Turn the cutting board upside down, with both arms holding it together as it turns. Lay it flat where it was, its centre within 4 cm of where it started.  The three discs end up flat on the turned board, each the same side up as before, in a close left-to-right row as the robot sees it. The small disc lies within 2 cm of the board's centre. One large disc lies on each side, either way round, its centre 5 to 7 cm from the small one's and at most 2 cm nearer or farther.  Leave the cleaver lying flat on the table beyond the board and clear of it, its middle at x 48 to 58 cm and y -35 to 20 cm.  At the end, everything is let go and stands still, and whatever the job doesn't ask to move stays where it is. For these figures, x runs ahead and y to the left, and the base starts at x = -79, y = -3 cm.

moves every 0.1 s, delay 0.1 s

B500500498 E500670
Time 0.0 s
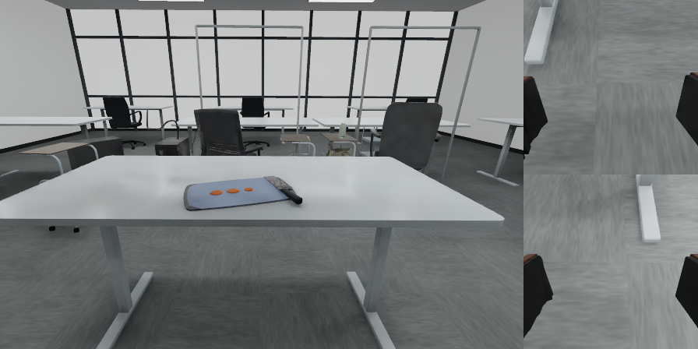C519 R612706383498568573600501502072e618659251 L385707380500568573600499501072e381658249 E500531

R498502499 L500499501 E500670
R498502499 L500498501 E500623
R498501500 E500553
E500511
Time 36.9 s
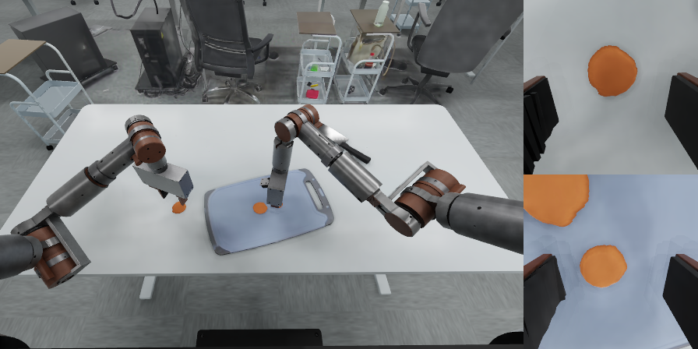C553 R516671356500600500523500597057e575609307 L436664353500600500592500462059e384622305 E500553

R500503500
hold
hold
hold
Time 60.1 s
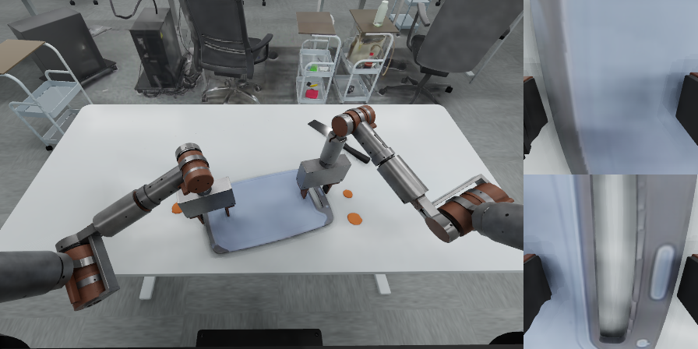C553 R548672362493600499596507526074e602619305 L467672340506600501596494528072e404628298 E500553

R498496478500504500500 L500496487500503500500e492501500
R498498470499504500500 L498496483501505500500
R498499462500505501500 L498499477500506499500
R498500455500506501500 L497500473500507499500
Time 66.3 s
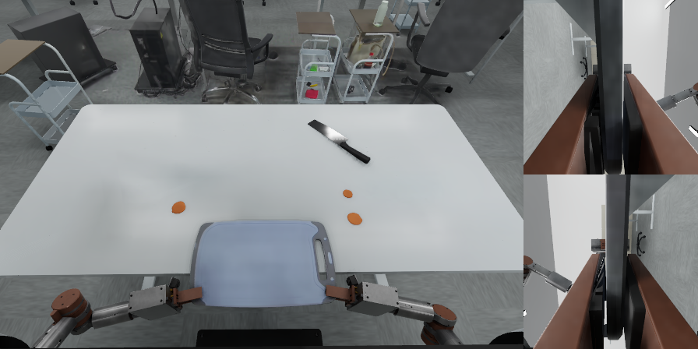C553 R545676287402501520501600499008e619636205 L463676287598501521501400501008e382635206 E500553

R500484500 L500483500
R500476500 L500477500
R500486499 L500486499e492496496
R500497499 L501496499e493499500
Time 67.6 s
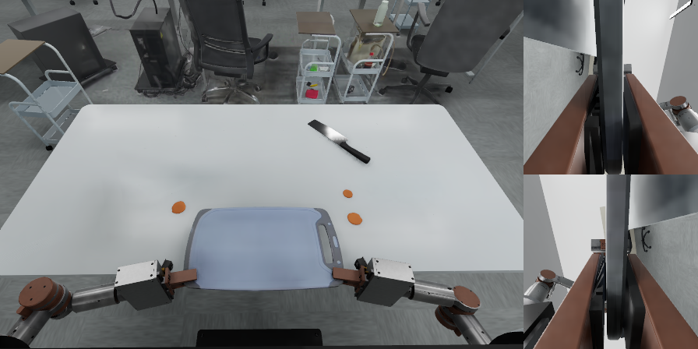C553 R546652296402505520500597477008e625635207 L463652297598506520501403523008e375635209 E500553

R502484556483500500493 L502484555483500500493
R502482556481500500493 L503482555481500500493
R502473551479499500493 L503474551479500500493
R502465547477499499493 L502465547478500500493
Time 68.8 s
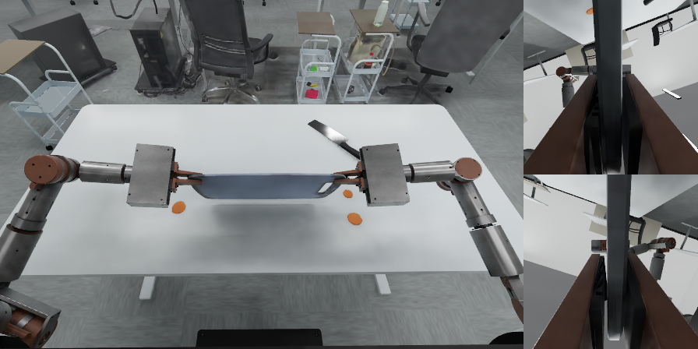C553 R548620343402520504500517401008e640634271 L466620343598522503501483598008e369635275 E500553

R501490516475500499493 L501491517475499500492
R500496517475500500493 L501496518475500500492
R500504517474500500493e490492523 L500504518475500500492
R500509518474500500493 L500510518475499500492e508492519
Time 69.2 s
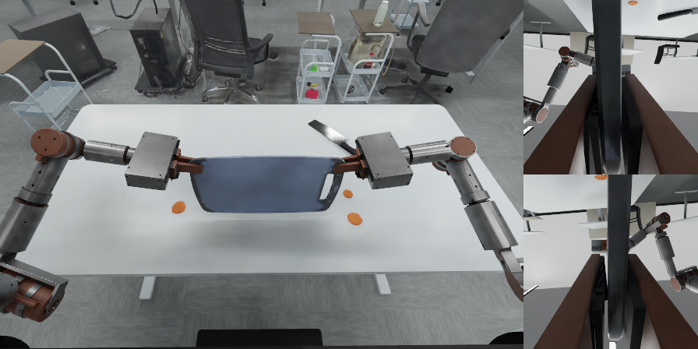C553 R549620350402520495500477403008e638630282 L466620350598521495500523597008e370631286 E500553

R499514518475500500493 L501515518475499499492e510493517
R500518518474500499493 L501518518474500499492
R500522518474500500493 L501522518474500500492
R499525518475500500493 L501525518474500500492
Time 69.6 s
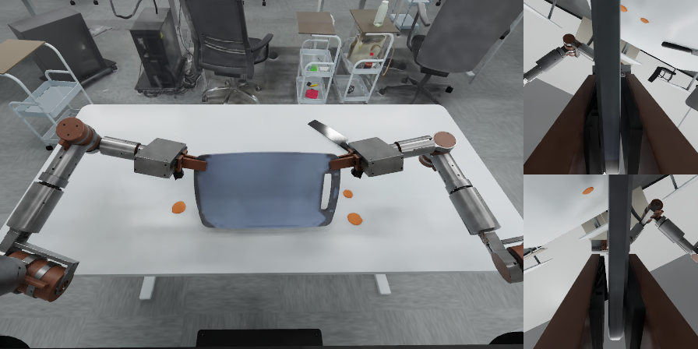C553 R549630357402517487500441419008e632626292 L466630357598517487501559581008e374627294 E500553

R499533517474500499493 L501533517474500500492
R500539517475500500493 L501539518476499500492
R499532513482501500493 L501533514482499500492
R498522510488501500493 L501524509487500500492
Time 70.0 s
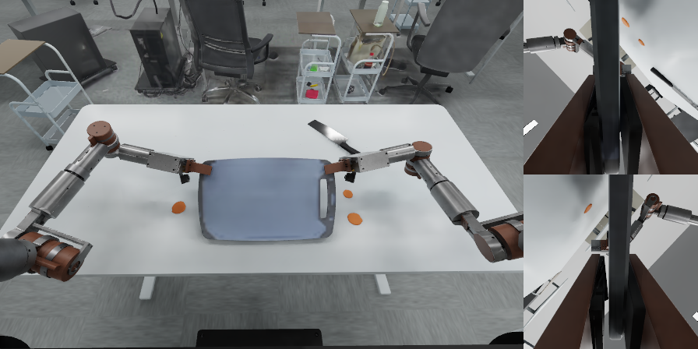C553 R549644363402512483500421439008e626623299 L467643362598513482500579561008e378624300 E500553

R500516506491500500493 L500516506491500500492
R499510504494500500493 L500510505494499500492
R499504502497500499493 L500504503
hold
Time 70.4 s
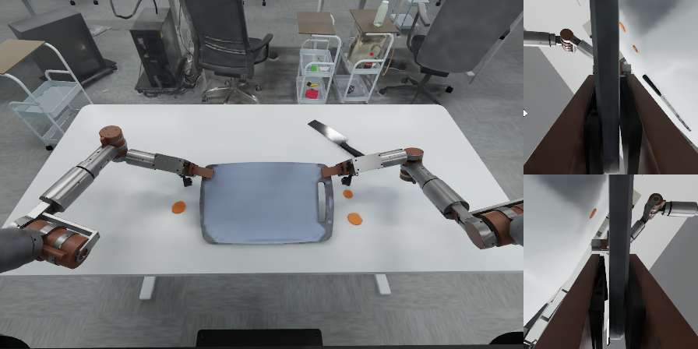C553 R549649365402511483500415447008e623620303 L467648364598511482500585553008e381621304 E500553

hold
hold
hold
R501504502497502498514 L499504502497498503514
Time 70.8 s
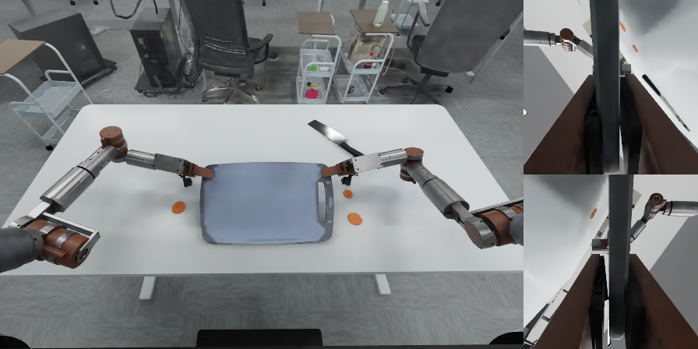C553 R549649365402511483499415448013e623620303 L467648365598512483499585552012e380622303 E500553

R502508504495504496507 L498508504496496505506
R501510507495507492511 L499511507495493508511
R499512510494510489511 L501513510493490511512
R498515511492511488517 L502515512493490512517
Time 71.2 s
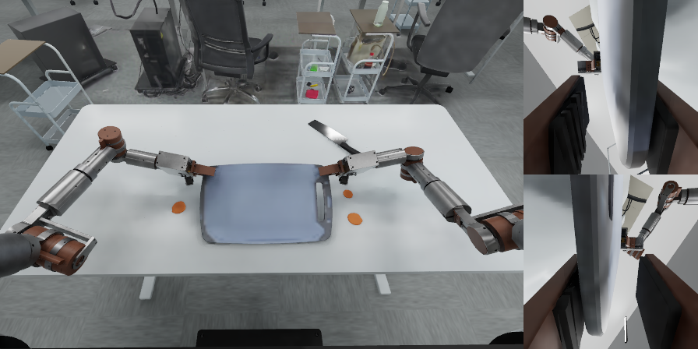C553 R548653369403523494482411458034e625623299 L468653369597524494481589542033e374620303 E500553

R497517514490511488514 L503517514491489512514
R497517514491510489516 L503517514491489511516
R496516513491510489514 L499519512491491512514e445422553
R497514510491509489515 L496520509490492513515
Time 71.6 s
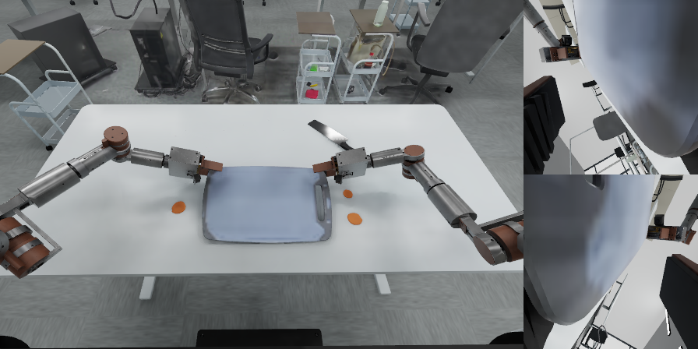C553 R547660375407537504463411475056e627624297 L470659375593536504464590525055e364610310 E500553

R498512509492507490512 L496516508492493512512
R501509506494505493507 L496510507494496508507
R503505503495503495500 L495506504495498506500
R506504502495502497500e445514496 L493504503496498503500
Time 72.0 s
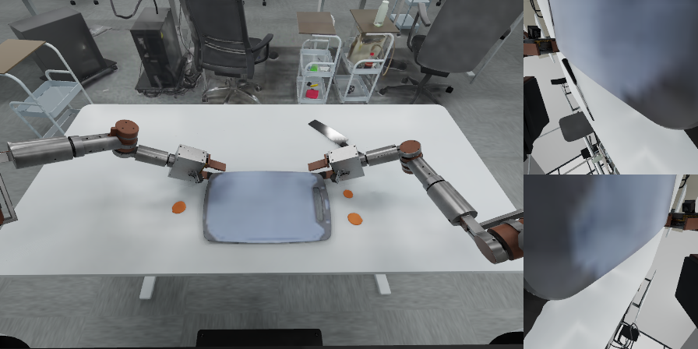C553 R548665378413549507450414487072e624624297 L468665378587549507450586512071e360590323 E500553

R506500502495501500500e453515499 L492501501496500501500
R506503503495502502500e482506503 L493503503497501500500
R508501502497500500500 L491502503497500500500
R509501502497500500500 L490501502497500500500
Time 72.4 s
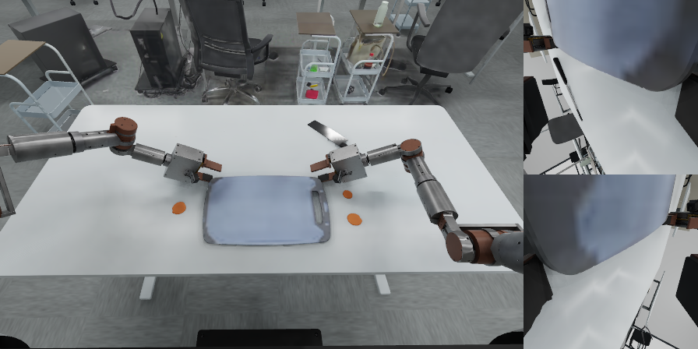C553 R550666378413550504450414493072e614626298 L465666378586550504450586507071e361587325 E500553

R510500502497501500500 L490500501498500500500
R511499501e495503502 L490499501
R511498501e493503501 L489498501
R505498501 L493500501
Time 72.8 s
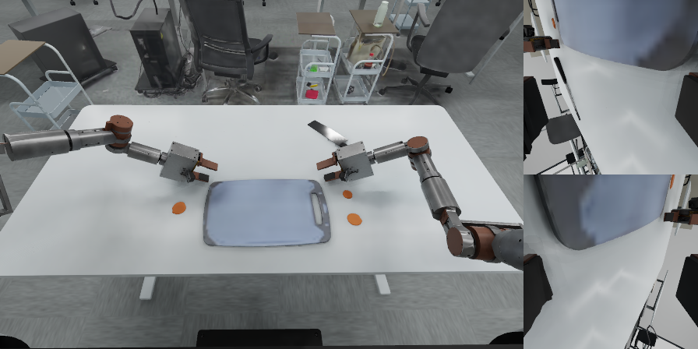C553 R556665379413550504450413496072e614625299 L461665378587550502450587505071e360587325 E500553

L498501501
hold
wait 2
R515492500507495500500 L484492500507504501500
R531484500514491500500 L468483499514508501500
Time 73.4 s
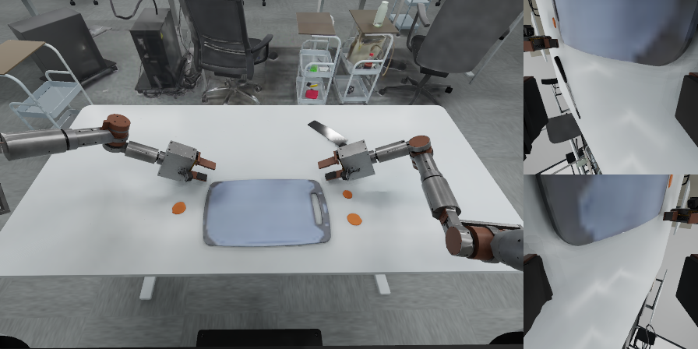C553 R559663378413549502451414486072e616624301 L456662378587550502450586514071e356585324 E500553

R531489496517485496485 L469488493517515504500
R523496491518479492485e513488512 L476494486518522508500e489498495
R515498493516476490500e507482519 L485497487516525510500e500500500
R509500495515475489500 L491500488515525511500
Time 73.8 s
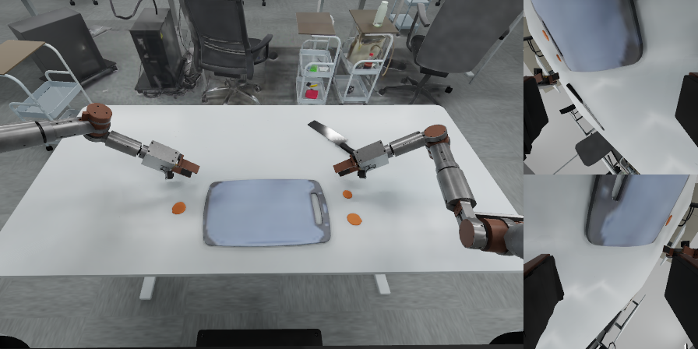C553 R568661374421560488453428448059e621619306 L446660373578562488452571551071e352580323 E500553

R508500495515474488500 L493501486515526511500
R508501494515474488500 L493502484515526512500
R507501494516474488500 L493503485515526512500e507502503
R507502493515474488500 L492503484514527512500e506508500
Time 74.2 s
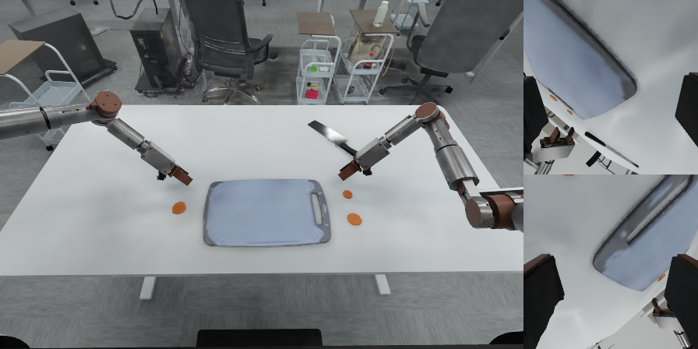C553 R571662371439576477467449421059e622612311 L442661367560577477466550579071e355577326 E500553

R506502493515474488500 L494503483515526511500
R506503493515474488500 L494503483515526511500
R506505493515474488500 L492504484515526512500e506504502
R506505494515474488500 L493504486515527512500e507512499
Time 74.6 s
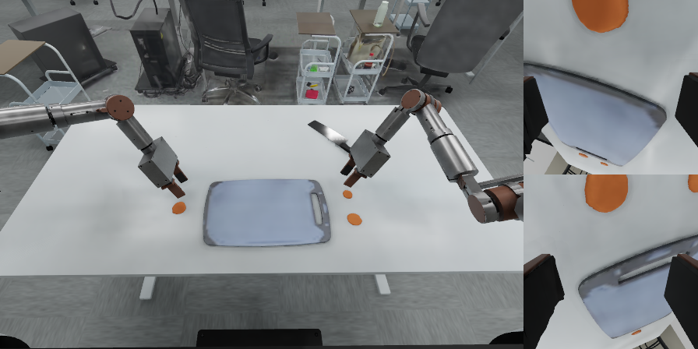C553 R574663368468592477501476403059e624610313 L438662359531592478500523597071e358578327 E500553

R506505494515474488500 L496505487514527512500
R505505495515474488500 L496506489514526512500
R505515494514477489500e505510490 L496515489513524510500e509527494
R506524493513479491500e506515485 L497524489512522509500e509536489
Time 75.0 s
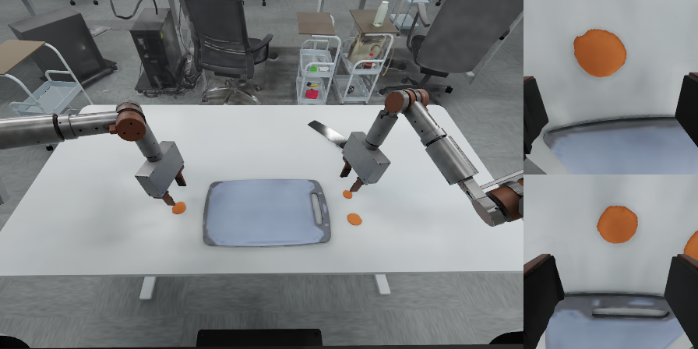C553 R576667366491599492535496407059e626612310 L436667354508599491535505593071e362584326 E500553

R504523494508484493500 L498524492508515507500
R502519497505490495500 L501519496505510504500
R500513499504493497500 L500513499504507503500e507523491
R500508500503496498500 L500509499502505502500e506525489
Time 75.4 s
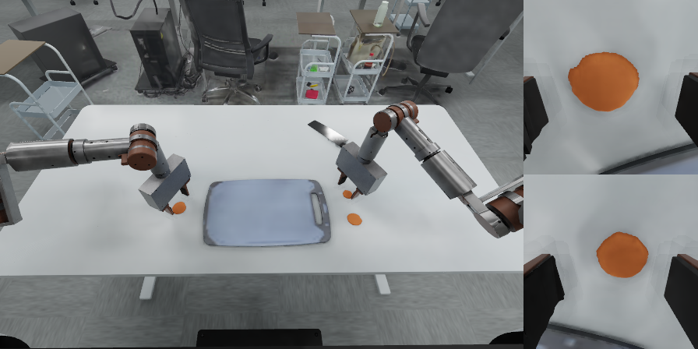C553 R577674365498600499548500412059e627614307 L435673353500600499548501588071e364593323 E500553

R501505500 L502505499
R501502499 L501502499
hold
hold
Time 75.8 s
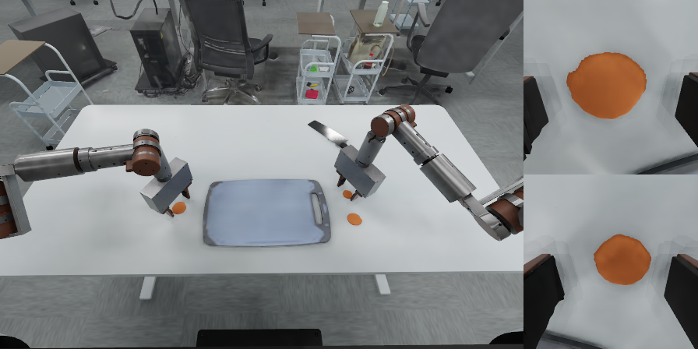C553 R577675364499600500549501413059e627615306 L436675352500600499550501587071e366599321 E500553

hold
L499501500
R501502499 L499502500
R502502499 L499502500e503518490
R502502499 L499502500e505523487
R502501499 L501503498
R502501499 L499502498
R502502499 L498502499e504517489
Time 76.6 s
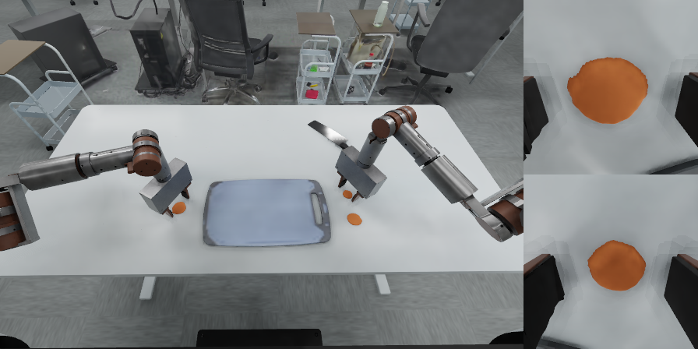C553 R578676364499600500549501413059e628615306 L435675352500600499550501586071e367605317 E500553

R502502499 L499502500e507521487
R501502500 L502503498
R500502500 L501503499
R500503500 L500503500e506512492
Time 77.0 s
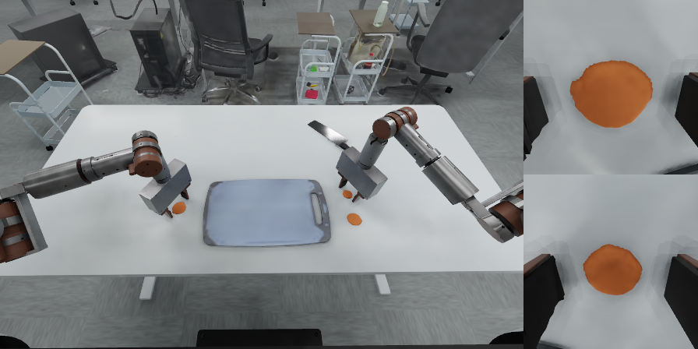C553 R578676364499600500550501413059e628616306 L434676352500600499550501586071e368609314 E500553

R500503500 L500503500e507514491
R500502500 L502503498
R500503500 L500503499
R500503499 L499503500
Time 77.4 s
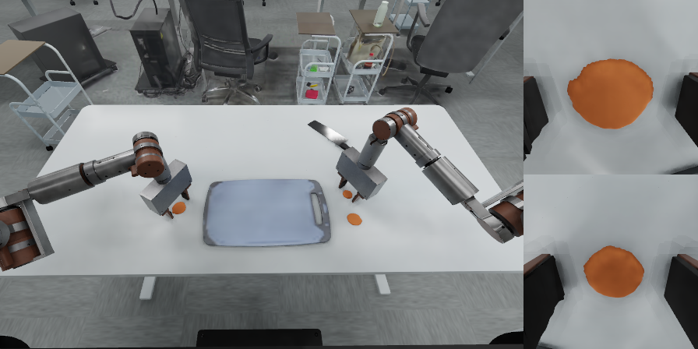C553 R578677364499600500550501413059e629616305 L435676352500600499550501586071e370611312 E500553

R500500500 L500500500
R500500500 L500500500
R500500499
hold
R500502500
R500503500
R500502500
R500500500 L500500500
hold
R500500500
hold
R500500500500500500472 L500500500500500500469
R500501500500500500472 L500500500500500500469
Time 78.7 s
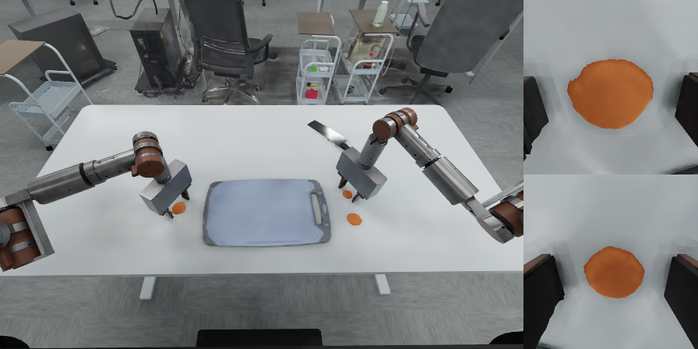C553 R578677364499600500550501413039e629616305 L435676352500600499550501586051e370612312 E500553

R500501500500500500491 L500501500500500500489
R500500500500500500495 L500501500500500500493
R500500500500500500495 L500500500500500500493
R500501500500500500495 L500500500500500500493
R500498500500500500505 L500498500
R500495500 L500496500
R500489501 L500489500
